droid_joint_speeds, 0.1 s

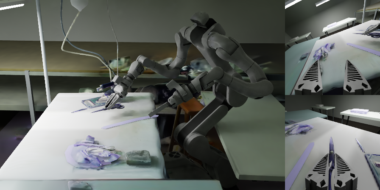R joints -58 -24 3 -130 23 -72 8, 553 -211 62, 70 24 -67, 32 -95 -1, 21. L joints 96 29 -19 -164 -7 58 -17, 417 222 168, 81 -22 -55, -44 -84 -32, 109. Camera 991 1617 826, -33 -88 -34, -94 35 0

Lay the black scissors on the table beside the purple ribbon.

[0.50, 0.06, -0.23, 0.51, 0.03, 0.04, -0.17, 1.00, -0.25, 0.50, 0.09, 0.17, 0.08, 0.04, -0.14, 0.09]
